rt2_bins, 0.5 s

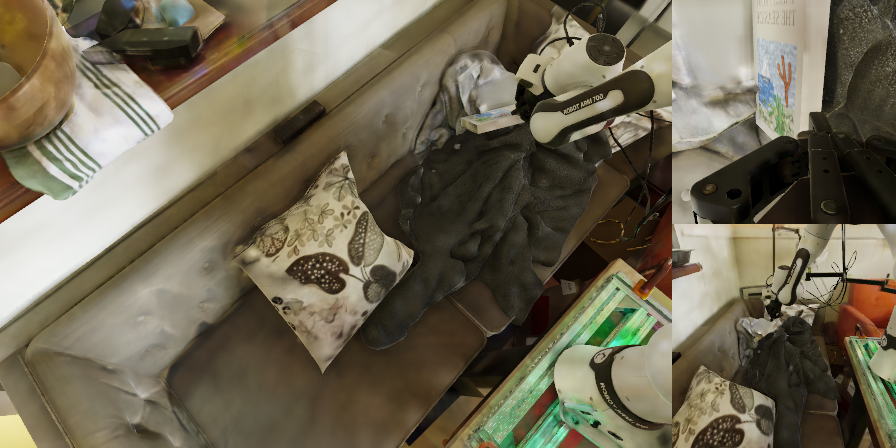R 514 -457 281, 27 -23 -94, -85 40 -34, 0. Camera 322 371 1122, 29 -26 -92, -66 -75 0

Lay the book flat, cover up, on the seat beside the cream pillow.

0 126 123 130 127 124 125 254
